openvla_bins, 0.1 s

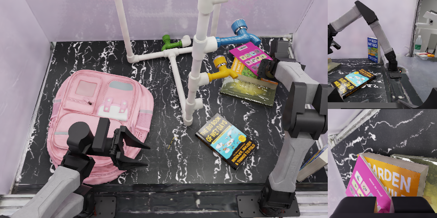R 394 -164 1116, 24 -5 97, -29 95 12, 0. L -57 145 824, 99 8 -7, -11 85 -52, 52. Camera 953, -3 -51 -86

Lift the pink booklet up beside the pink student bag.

126 131 126 128 128 127 0 128 128 128 128 128 128 180
